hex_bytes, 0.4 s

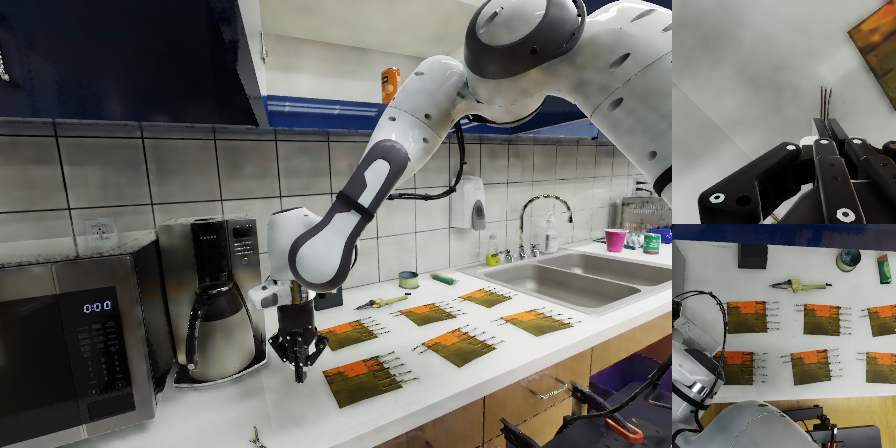R -93 382 519, 1 100 -3, 96 -2 -28, 5. Camera 424, -1 13 99, 100 5 0

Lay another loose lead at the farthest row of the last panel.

8E28148147FE7FFB77FEF
